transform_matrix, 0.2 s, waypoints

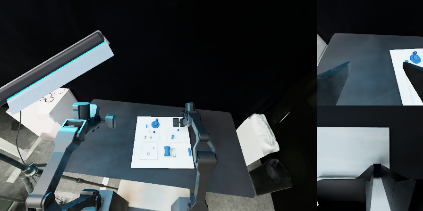R 506 -222 51, 43 5 -90, 9 -100 -1, 9. L 352 253 287, 78 1 -63, 2 -100 0, 86. Camera -44 -67 861, 66 4 -75, 7 -100 1
right matrix: 0.899 0.093 0.429 0.506 0.078 -0.996 0.052 -0.222 0.432 -0.013 -0.902 0.051; gripper: 0.009
left matrix: 0.626 0.017 0.780 0.352 0.012 -1.000 0.012 0.253 0.780 0.002 -0.626 0.287; gripper: 0.086

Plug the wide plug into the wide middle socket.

right matrix: 0.903 0.084 0.421 0.501 0.066 -0.996 0.059 -0.211 0.424 -0.026 -0.905 0.060; gripper: 0.000
left matrix: 0.625 0.017 0.781 0.352 0.012 -1.000 0.012 0.253 0.781 0.002 -0.625 0.287
